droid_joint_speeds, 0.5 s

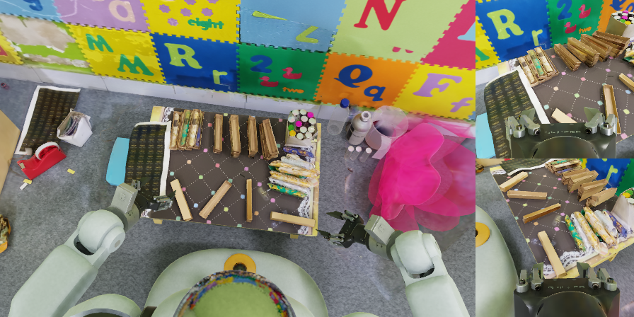R joints -101 38 44 118 13 -24 -50, 330 -234 105, 37 56 -74, 86 -50 5, 56. L joints 94 -36 -32 -128 -50 42 -7, 402 239 130, 65 -27 -71, -41 -91 -3, 84. Camera 27 1 1249, 39 2 -92, 7 -100 1

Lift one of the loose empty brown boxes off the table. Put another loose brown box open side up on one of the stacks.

[1.12, 0.01, -1.08, -0.48, -0.38, 0.19, -0.47, 0.63, -1.12, -0.04, 1.53, 0.15, -0.40, 0.01, -0.74, 0.57]
